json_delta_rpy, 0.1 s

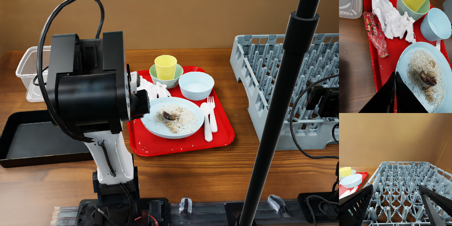R 245 -263 189, 100 -2 -4, -2 -100 0, 95. L 299 220 65, 55 -28 -79, -5 -95 30, 4. Camera -335 164 626, 75 -3 -67, -4 -100 0

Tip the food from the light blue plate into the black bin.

{"left": {"position": {"x": -0.7, "y": 0.0, "z": -1.2}, "rotation": {"roll": -0.1, "pitch": 0.3, "yaw": 0.1}, "grip": 0.00}}
